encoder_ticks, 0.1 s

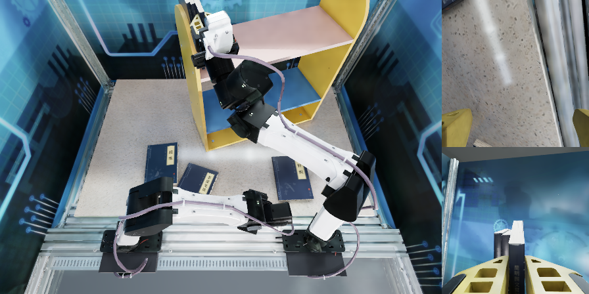R joints 52 98 98 32 25 -23, 366 41 563, 81 35 47, 33 -94 12, 10. L joints -85 116 84 -49 -21 24, 96 -102 60, 37 -11 -92, -88 28 -39, 79. Camera -114 0 849, 50 0 -86, 0 -100 -1
2637,3166,3158,2414,2333,1788,10,1082,3371,3008,1495,1813,2318,79

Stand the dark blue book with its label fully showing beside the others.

2637,3166,3158,2415,2334,1788,24,1082,3371,3008,1495,1813,2318,79
